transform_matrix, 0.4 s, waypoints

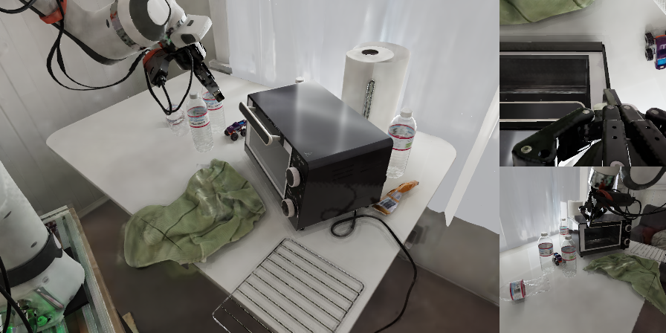R 520 132 225, 39 -10 -91, 26 97 0, 0. Camera 159 -572 608, 41 67 -62, 82 -57 -7
matrix: -0.882 0.258 0.394 0.520 0.236 0.966 -0.103 0.132 -0.408 0.002 -0.913 0.225; gripper: 0.000

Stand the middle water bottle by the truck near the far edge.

matrix: -0.880 0.265 0.394 0.507 0.243 0.964 -0.107 0.163 -0.408 0.002 -0.913 0.224; gripper: 0.043
